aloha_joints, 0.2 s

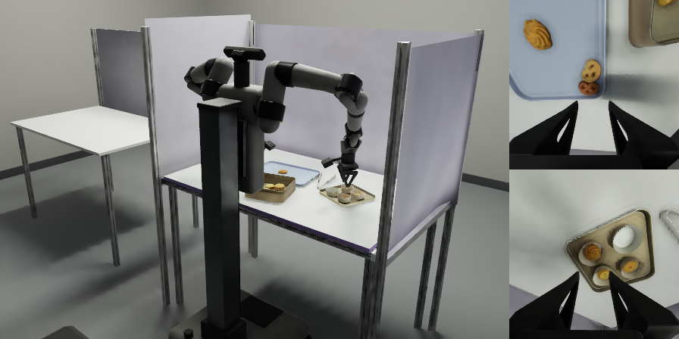R joints -70 69 -96 -101 -25 -11 -45, 367 -289 87, 1 0 -100, 73 69 1, 48. L joints -58 63 -86 -120 5 48 -40, 367 208 79, 3 0 -100, -100 -4 -3, 49. Torso joints 640. Base. Camera -1317 -1143 819, 73 59 -34, 63 -78 0
[-1.016, 1.103, -1.509, -2.093, 0.082, 0.839, -0.691, 0.55, -1.217, 1.206, -1.681, -1.766, -0.440, -0.193, -0.792, 0.53, 0.640, 0.000, 0.000, 0.000]

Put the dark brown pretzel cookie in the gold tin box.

[-1.000, 1.063, -1.469, -2.057, 0.111, 0.868, -0.699, 0.56, -1.222, 1.209, -1.681, -1.768, -0.437, -0.195, -0.796, 0.53, 0.640, 0.000, 0.000, 0.000]
